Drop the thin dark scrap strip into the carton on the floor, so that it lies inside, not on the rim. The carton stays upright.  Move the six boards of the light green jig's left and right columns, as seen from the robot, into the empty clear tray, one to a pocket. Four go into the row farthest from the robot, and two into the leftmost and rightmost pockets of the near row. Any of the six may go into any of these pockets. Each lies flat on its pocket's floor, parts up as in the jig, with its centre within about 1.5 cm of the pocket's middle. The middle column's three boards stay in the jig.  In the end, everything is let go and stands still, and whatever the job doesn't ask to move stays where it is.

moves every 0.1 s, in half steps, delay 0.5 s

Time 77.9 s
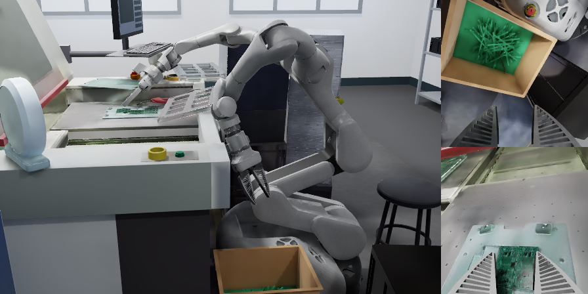C520 R376641790431564466473522594054e517567817 L536676599541588476583475550049e542531602

R504514499
R504514499
R504514499501500498487
R506514500501500498487
R507512498501498498494
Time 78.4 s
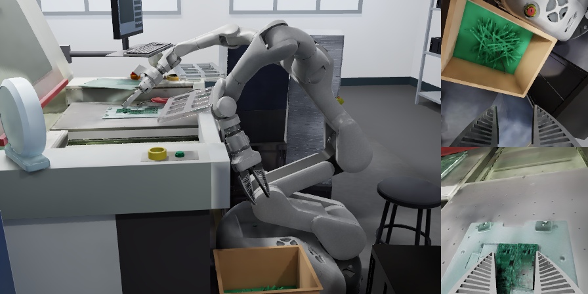C520 R376643790431564465473521594054e517568817 L536676599541588476583475550049e542531602

R506512500
R506512500
R506510500
R506504496
R506498489
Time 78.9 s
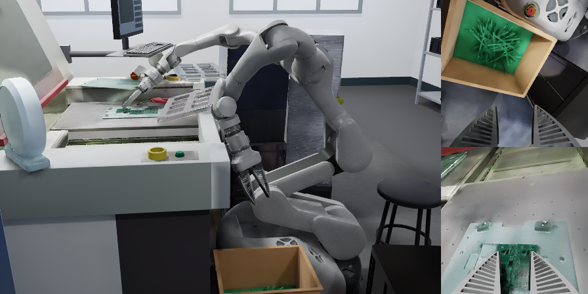C520 R376644790431564466473521594041e517569817 L536676599541588476583475550049e542531602

R507494487504500499500
R507490492508500501500
R502488501514500503500
R498488506517502506500
R496492505515510505515
R494494506513516505515
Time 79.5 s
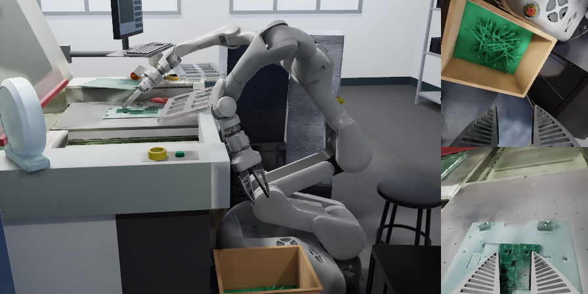C520 R377643788431564465472521594042e517568817 L536676599541588476583475550049e542531602

R492498506509518503509
R491500507508516503500
R489500507506514502500
R490502505504512501500e494512498
R494504504504506501500e498512499
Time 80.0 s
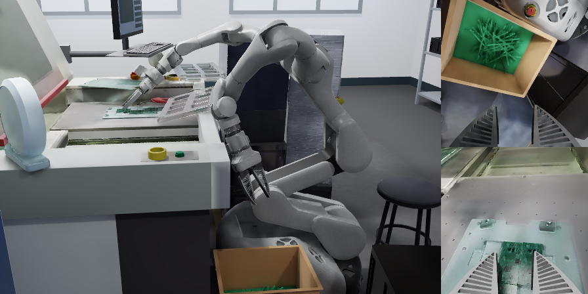C520 R377643788429566476476509597052e519565818 L536676599541588476583475550049e542531602

R505518510
R503514510
R499510508
R499508510
R499506510
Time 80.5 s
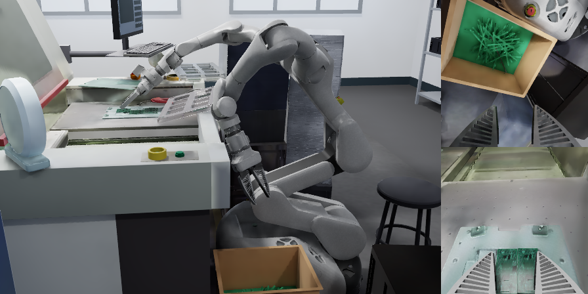C520 R375642788426566488487504599057e518565818 L536676599541588476583475550049e542531602

R500504511
R501504509
R499504508
R499504508
R500504511
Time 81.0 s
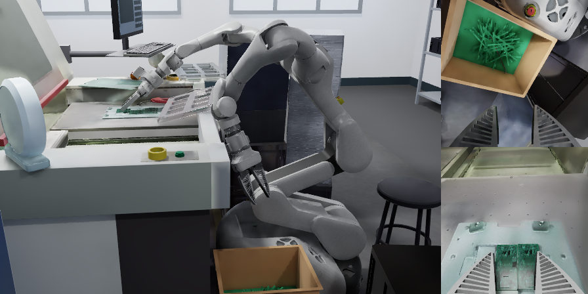C520 R376644788426566488487504599057e518566818 L536676599541588476583475550049e542531602

R501504509
R501504509
R499504508
R499504508
R501504509
R501504509
R501504509
R501500509
R499496508
R501490509
R501484509
R500482513490494499500
R502484513480486497500
R501484522478484496500
R503492520478484496500
R501498515488492498500
R500502511
hold
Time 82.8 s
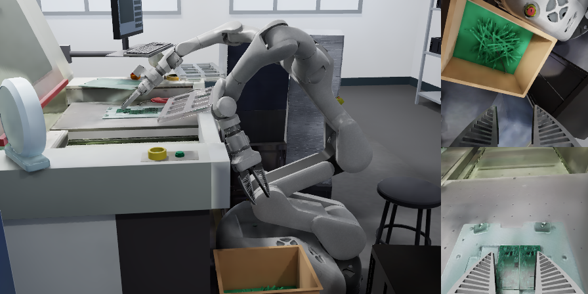C520 R376642788427566482483509598057e519566818 L536676599541588476583475550049e542531602

hold
hold
R501506504500496500500
R504516508500492500500
R502520507
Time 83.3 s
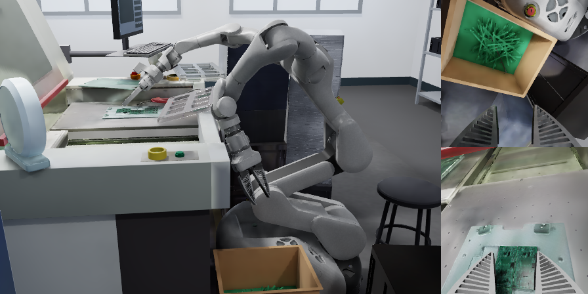C520 R377641790431564468476521595057e518568818 L536676599541588476583475550049e542531602

R501518504
R501514503
R502512501
R502510501
R501510503
R501510504
R501510504
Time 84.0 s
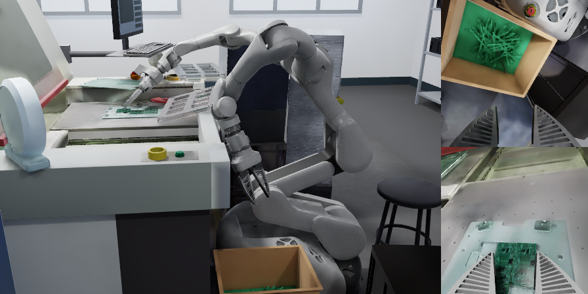C520 R377643791432564465472522594057e517569817 L536676599541588476583475550049e542531602

R502508505503500499485
R502508505503500499485
R502508501500500500492
R504506495
R504506495
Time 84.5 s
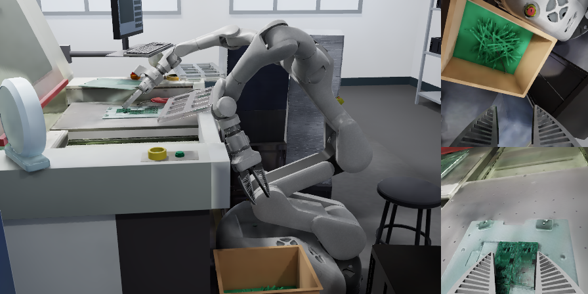C520 R377644790432564465472521593057e517570817 L536676599541588476583475550049e542531602

R504506495
R504500489
R506494483
R507490481503500499500
R509486482506498500500
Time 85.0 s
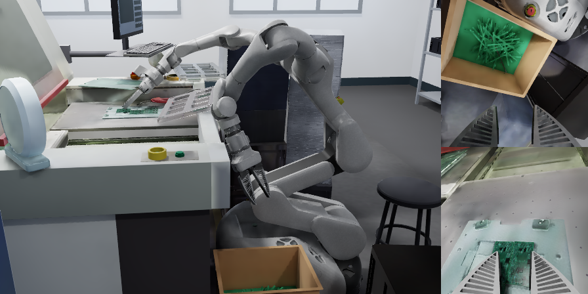C520 R376644792431564466472520594042e517570817 L536676599541588476583475550049e542531602

R507488481510498501500
R506492483512498502500
R503496484512506502515
R500500487509514503515
R498504495508516503508e505506504
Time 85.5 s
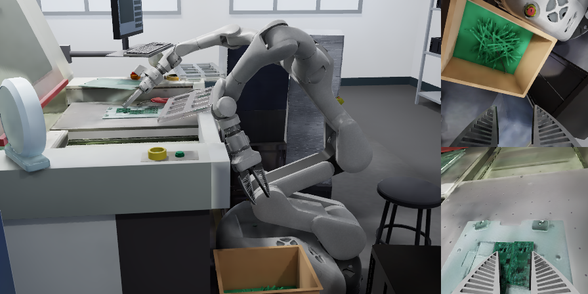C520 R377643791431565468473518595042e518569818 L536676599541588476583475550049e542531602

R495506502506516502500
R499516510504516499500
R497514509504514499500
R495506502502508501500
R498508499
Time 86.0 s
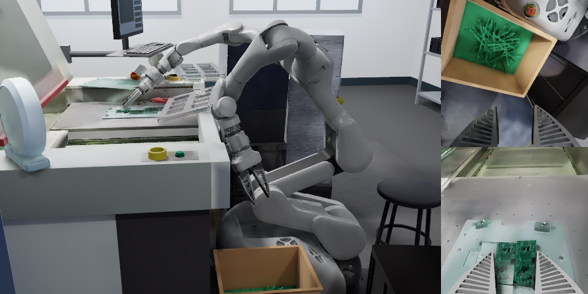C520 R377642789428566479478507597056e520566819 L536676599541588476583475550049e542531602

R499510502
R499508502
R499506502
R499504502
hold
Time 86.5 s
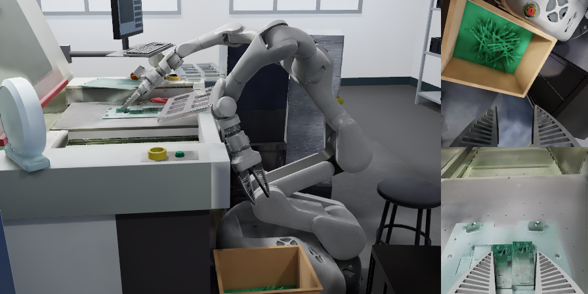C520 R376644790426566488488503599057e519567818 L536676599541588476583475550049e542531602

hold
hold
hold
hold
R500502500500500500485
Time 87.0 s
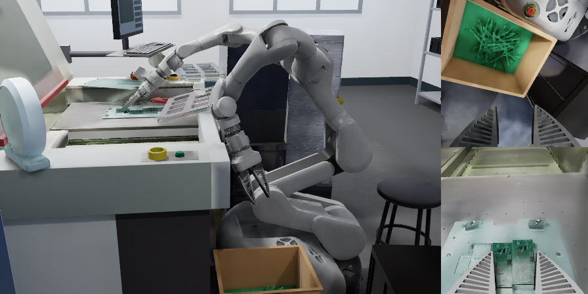C520 R376645790426566489488504599057e519568818 L536676599541588476583475550049e542531602

R500502500500500500485
R502502501498500499486
R502502494494498498492
R503502492492498499492
R504502489492498499495
R505502487494498498482
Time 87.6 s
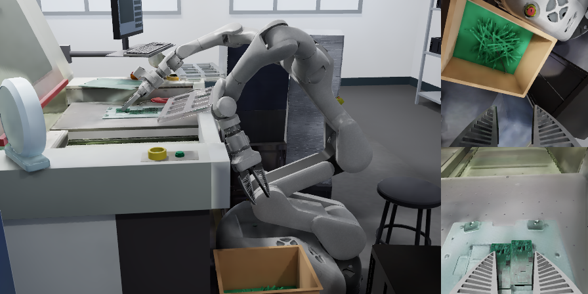C520 R376645791425566490489503599047e519568818 L536676599541588476583475550049e542531602

R503502486494498498483
R505502480494496498490
R505502480496496499490
R505502480496496499490
R505502480
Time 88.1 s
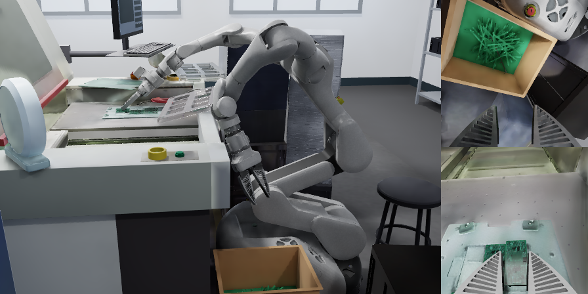C520 R375645792425565489490505599034e519568819 L536676599541588476583475550049e542531602

R505502480
R505502480
R505502480
R505502480
R505502480
R505502480
R505500480
R505500480
R505502480
R505502480
R505502480
R505502480
R502500488
R501500496
R501500496
R502500494500496500514
R502500494500498500509
R502500494500498500505
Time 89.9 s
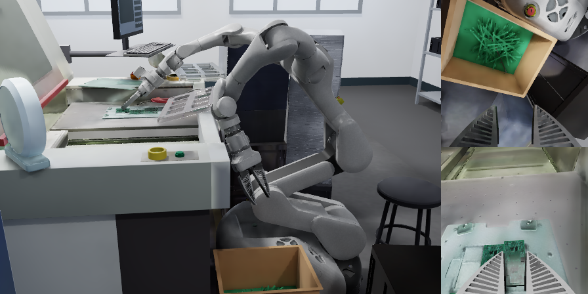C520 R375645793425566489490506599028e519568819 L536676599541588476583475550049e542531602

hold
hold
hold
R496496501
R493494502
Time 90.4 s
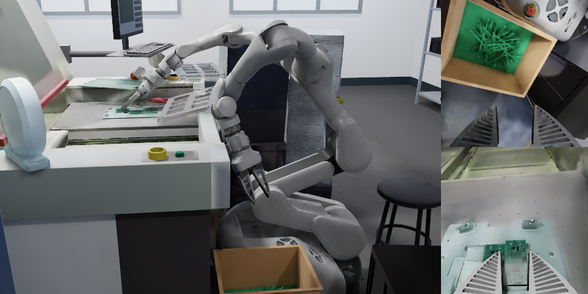C520 R375645793426566487489507599036e519569819 L536676599541588476583475550049e542531602

R490494503
R489498500
R492500499
R496504499
R498506499
R498504499
R498502499
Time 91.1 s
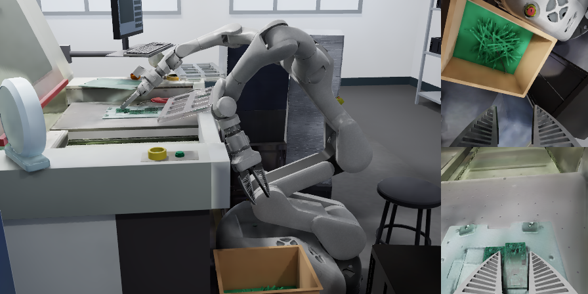C520 R374644793426566487488507599036e518568818 L536676599541588476583475550049e542531602

hold
hold
hold
hold
R499502497498500499481
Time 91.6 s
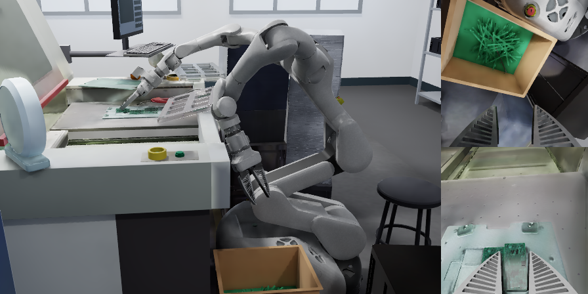C520 R373645793426566487488507599036e518569817 L536676599541588476583475550049e542531602

R499502497498500499481
R501502498498500499490
R501502498498500499490
R501502498498500499490
hold
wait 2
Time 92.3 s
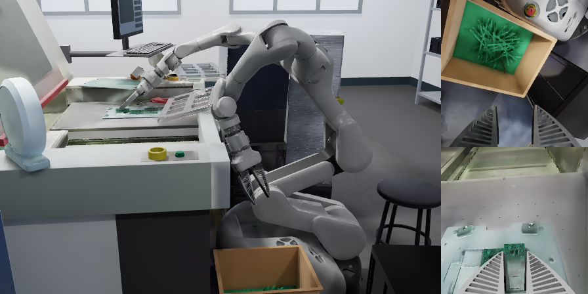C520 R373645793426566487488507599028e518569817 L536676599541588476583475550049e542531602

hold
R503474499
R505448498
R526444482503502499490
R544454471505502498490
R547464470503502497490
R547474474503504497490
R553480470506504496490
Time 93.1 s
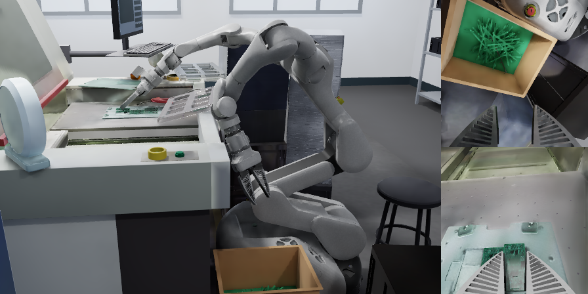C520 R374644793427567486488508599028e518568818 L536676599541588476583475550049e542531602

R556482467506502496490e521504514
R556482469506502496490e519508513
R558490469505504493490
R556488469506502494490
R553480466505502498490
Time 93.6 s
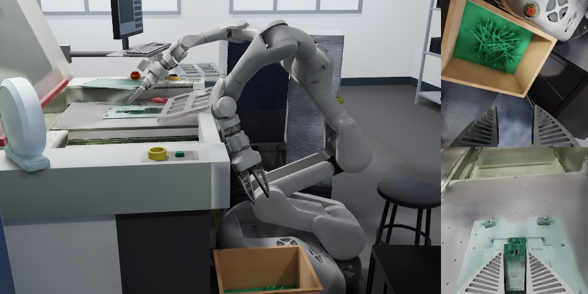C520 R384636785429569488489506599028e523563821 L536676599541588476583475550049e542531602

R554480466505504498490
R552480467506504496490
R552480467506502496490
R552480467505502498490
R550482467505502498490
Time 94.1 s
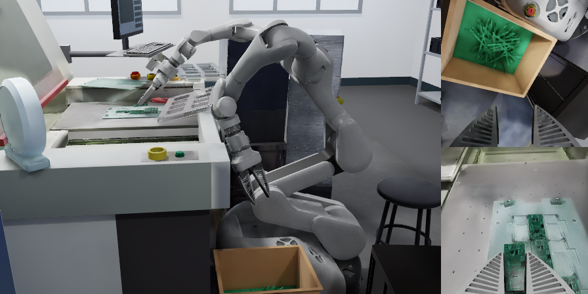C520 R401635774434575492491502600028e527563823 L536676599541588476583475550049e542531602

R552482467506504496490
R553480466506504496490
R549478464507502498490e500452487
R548482466507502498490e501444485
R540474472506502500490
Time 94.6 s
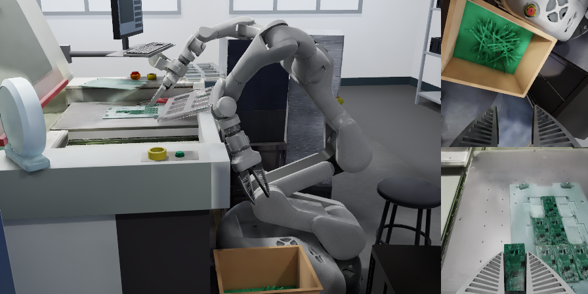C520 R417633764438579496493499600028e528560824 L536676599541588476583475550049e542531602

R533478478504502499490
R529486485504502499490e502454484
R515486493e506450483
R508480488503500503490
R510484489
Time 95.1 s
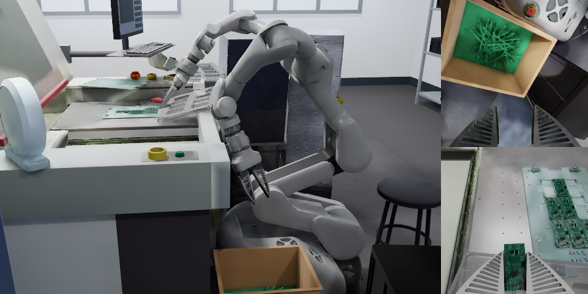C520 R432631754443582500494496600028e528551821 L536676599541588476583475550049e542531602

R512490491503502499490
R508490496e508450477
R502490501e512442477
R497480497
R501486496
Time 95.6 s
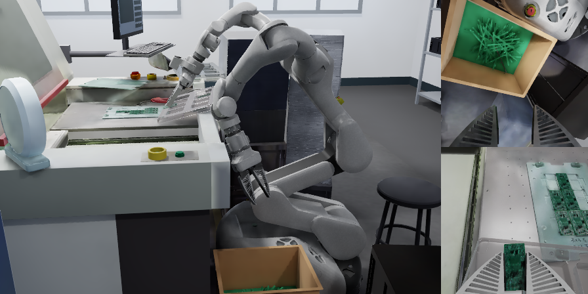C520 R439630749445583502495494600028e528543818 L536676599541588476583475550049e542531602

R505492498e511462481
R505492498502502501490e512454477
R496484499
R496490501
R496492501
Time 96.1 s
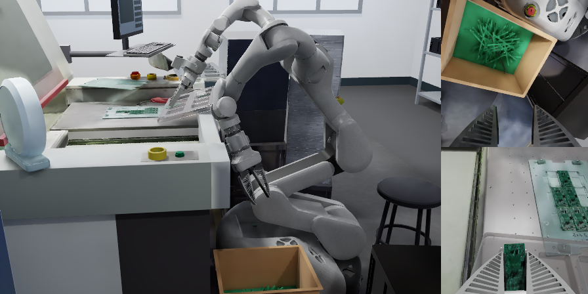C520 R442629747446584503495493600028e529535814 L536676599541588476583475550049e542531602

R496492501
R496494501
R496494501
R496494501
R497496501
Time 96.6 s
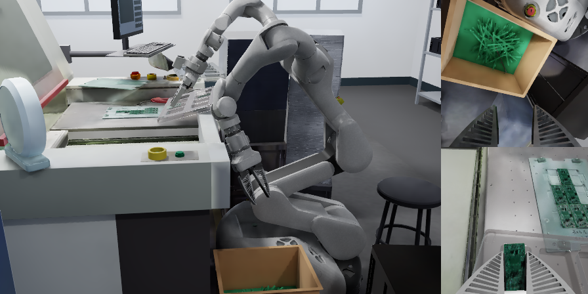C520 R443629747446584504496492600028e530530811 L536676599541588476583475550049e542531602

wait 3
R503514503496508501490
R505524504491514501490
R510532508490516499490
R509524510494512498490e499498497
R508522507499506497490e500492494
R504516499
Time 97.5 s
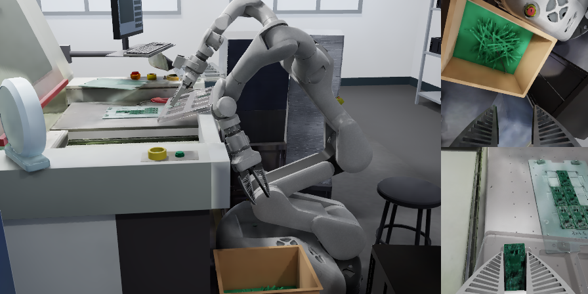C520 R442628747445583504497493600028e531530811 L536676599541588476583475550049e542531602

R506516500
R508518503
R506516502
R504516499
R504516499
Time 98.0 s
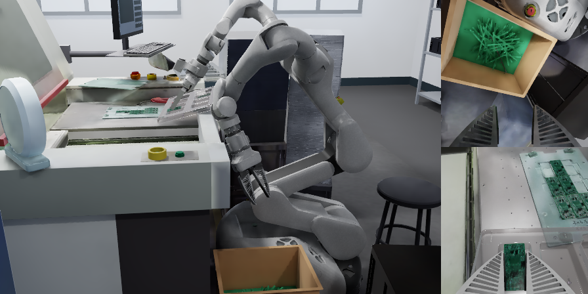C520 R443632748445583504506499600028e530530812 L536676599541588476583475550049e542531602

R504512501500500500514
R502508501500500500505
R502506501
R502506501
R502506501
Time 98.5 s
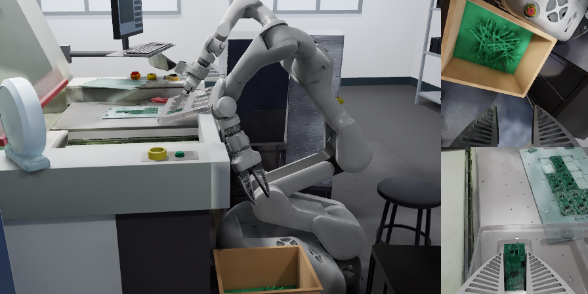C520 R444635748445584504506499600028e530531812 L536676599541588476583475550049e542531602

R502506501
hold
hold
hold
hold
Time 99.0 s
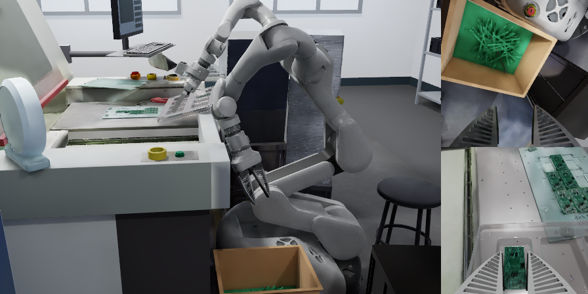C520 R445636748445584505506499600033e530531812 L536676599541588476583475550049e542531602

hold
R491472501
R480446503
R457452521502500505523
R445476542508500507523
R443488546508498507512
R444496544508498507500
R445502546508498507500
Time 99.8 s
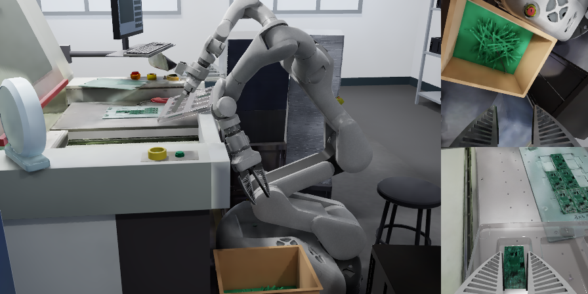C520 R444634748446584504506499600033e530531812 L536676599541588476583475550049e542531602

R445504546508498507500
R466502530505498504500
R466504530505498504500
R451504542509498505500
R445504548509498505500
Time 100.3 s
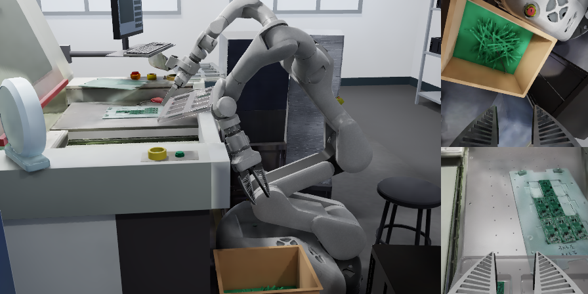C520 R430629758441580508505493600054e530531812 L536676599541588476583475550049e542531602

R466502530505498504500e492522510
R465504532505498504500e492526512
R452504545508498507500
R447506549508498507500
R468504529
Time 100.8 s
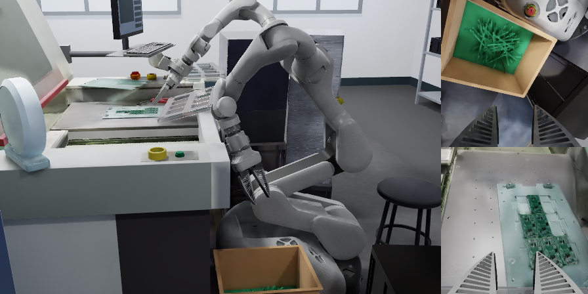C520 R419630768436576512503487599054e529533813 L536676599541588476583475550049e542531602

R469510523503500503500e485530505
R460514522505500504500e479538505
R473518522
R479520516
R476518507
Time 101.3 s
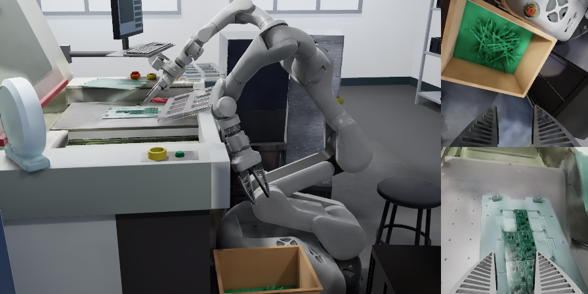C520 R408631777432572514502482598054e526538814 L536676599541588476583475550049e542531602

R479518499
R486508497e489518500
R488506498e493518502
R491512507
R490510505
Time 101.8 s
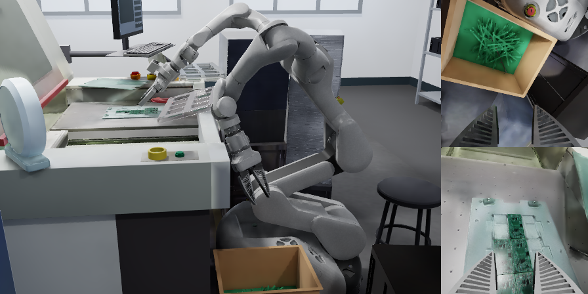C520 R401635781431571516502480598054e523543814 L536676599541588476583475550049e542531602

R489504500
R489502500
R488502498
R489502496
R491500497
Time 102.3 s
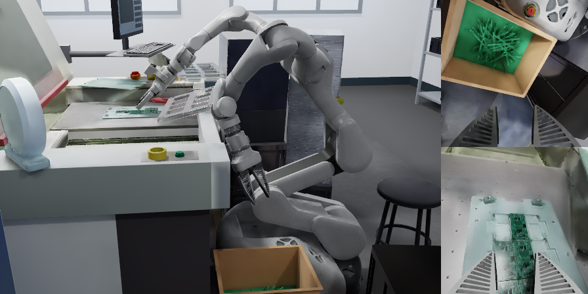C520 R398639780431571516502480598054e520547813 L536676599541588476583475550049e542531602

R492496497
R493494495
R495494496
R494494498
R496494499
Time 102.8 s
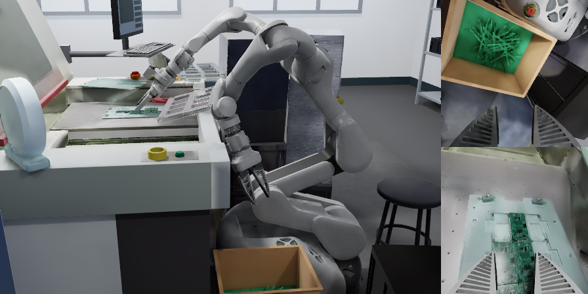C520 R396641781431571516502480598054e518548812 L536676599541588476583475550049e542531602

R498496499
hold
hold
R501508498502502501500
R501516498502504501500
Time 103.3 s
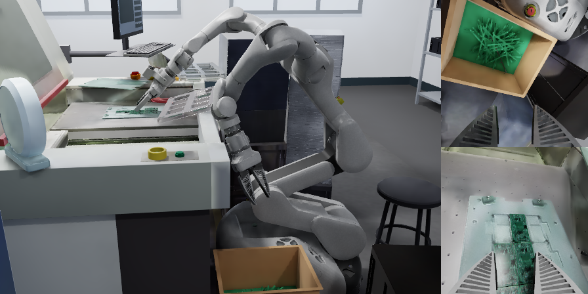C520 R396641781431571516502480598054e518548812 L536676599541588476583475550049e542531602

R504520501
R505520504
R504514506
R504512506
R502510507
R502508507
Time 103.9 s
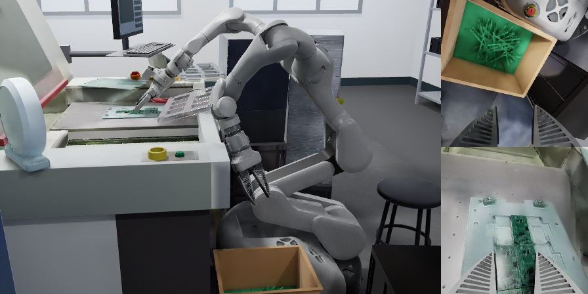C520 R395642780430570517503479598054e517548811 L536676599541588476583475550049e542531602

R502506507
R502506507
R502506507500502500487
R502504505500502500487
R502504505500502500494
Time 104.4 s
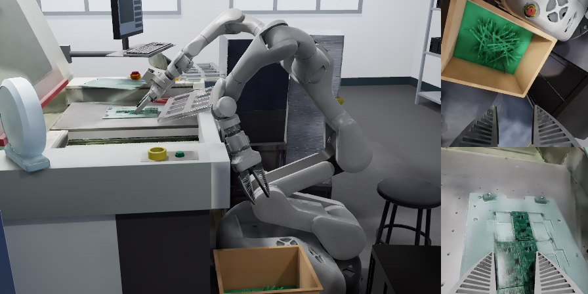C520 R395644780431570517503479598054e516549811 L536676599541588476583475550049e542531602

R503504510
R503502510
R503502510
R504498514
R502492520
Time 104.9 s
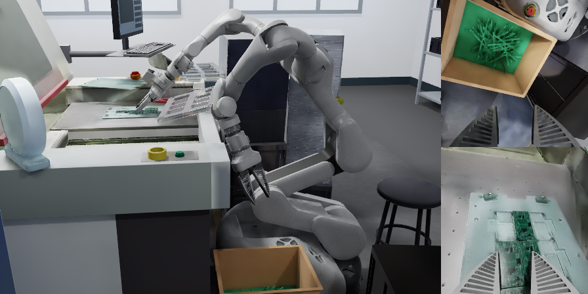C520 R395644779431570517503480598042e516550811 L536676599541588476583475550049e542531602

R503488522498502499500
R503486522494502500500
R503488520490502499500
R503492520487502500500
R504500514487494500515e527526533
R502506507488486498515e528530533
R500510500488486498508
R497508497492488499500
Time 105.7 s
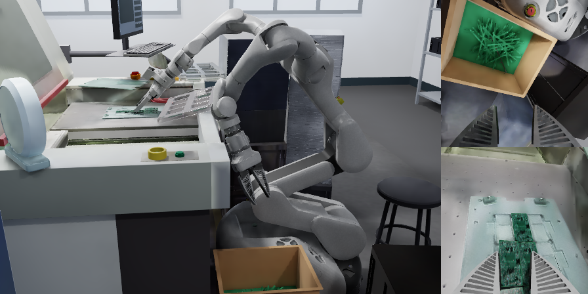C520 R395642780430570513503484599042e519550814 L536676599541588476583475550049e542531602

R497508497494488500500
R499508497494490498500
R500506500496496499500
R501506503e502516505
R501510503e502518505
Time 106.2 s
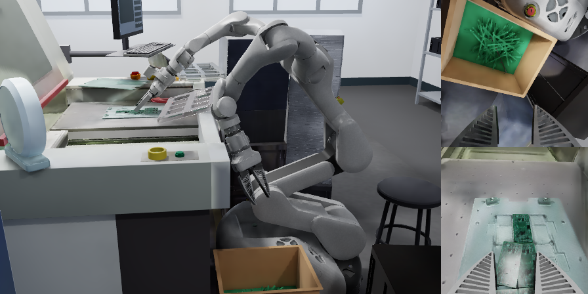C520 R394643781430571500494494600056e524554820 L536676599541588476583475550049e542531602

R505516504
R504514506
R501504504
R501502504
R502502505
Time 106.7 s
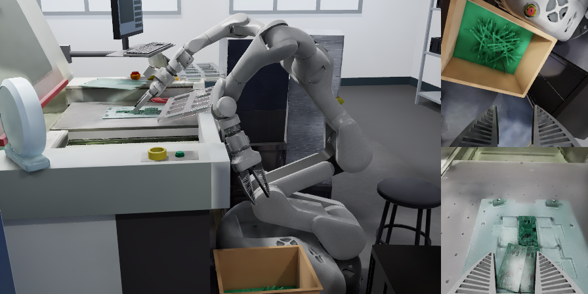C520 R393643780430571493488498599056e525557821 L536676599541588476583475550049e542531602

R501502504
R501502504
R501502503
hold
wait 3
R502502501500500500485
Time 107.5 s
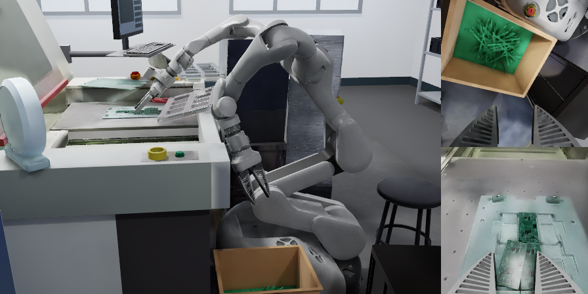C520 R394645781430572494488498599056e525558821 L536676599541588476583475550049e542531602

R502502501502500501485
R501500496503498499488
R502502494504498499495
R501502496506498500494
R501500498506500500500
R501500498504500501483
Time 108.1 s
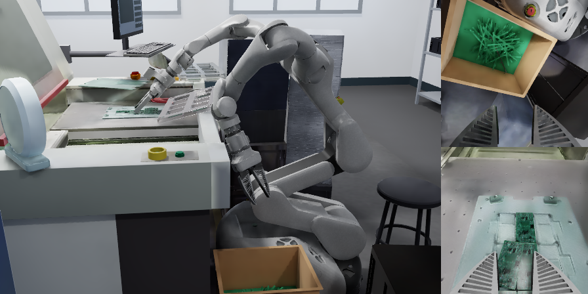C520 R393645781430571495489497599044e525558821 L536676599541588476583475550049e542531602

R500502500502500501485
R499500502502500501489
R501500504502500501489
R501500503502500501489
hold
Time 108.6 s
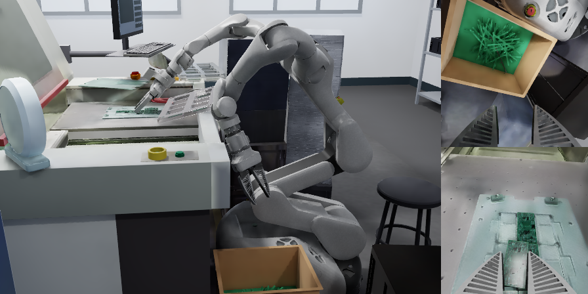C520 R394645781430571497488493599031e524557820 L536676599541588476583475550049e542531602

hold
hold
hold
R504472501
R506446500
